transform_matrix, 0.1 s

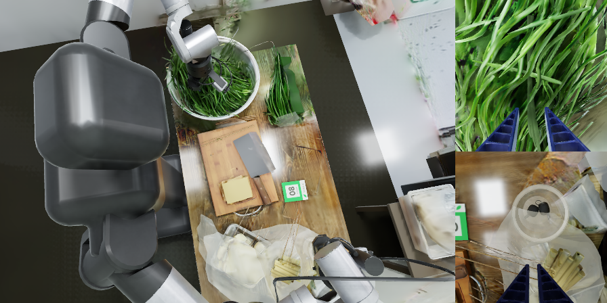R 463 -367 217, 21 -1 -98, -6 -100 0, 11. L 206 318 111, 0 0 -100, -72 -69 0, 30. Camera 212 -190 1057, 5 23 -97, 98 -19 0
right matrix: 0.975 -0.060 0.213 0.463 -0.059 -0.998 -0.012 -0.367 0.213 -0.001 -0.977 0.217; gripper: 0.011
left matrix: 0.694 -0.720 0.002 0.206 -0.720 -0.694 0.004 0.318 -0.002 -0.005 -1.000 0.111; gripper: 0.030

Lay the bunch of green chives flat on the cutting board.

right matrix: 0.975 -0.062 0.213 0.463 -0.061 -0.998 -0.013 -0.367 0.214 0.000 -0.977 0.217; gripper: 0.010
left matrix: 0.695 -0.719 0.001 0.204 -0.719 -0.695 0.006 0.319 -0.004 -0.005 -1.000 0.103
